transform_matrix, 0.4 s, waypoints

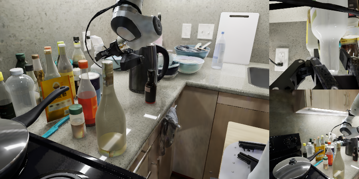R 714 -248 186, 87 -15 -48, 16 99 -2, 43. Camera 159 469 422, 43 -81 -41, -88 -47 0
matrix: -0.473 0.159 0.866 0.714 0.060 0.987 -0.148 -0.248 -0.879 -0.019 -0.477 0.186; gripper: 0.043

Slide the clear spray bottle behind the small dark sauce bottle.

matrix: -0.454 0.092 0.886 0.647 0.043 0.996 -0.081 -0.259 -0.890 0.002 -0.456 0.208; gripper: 0.003
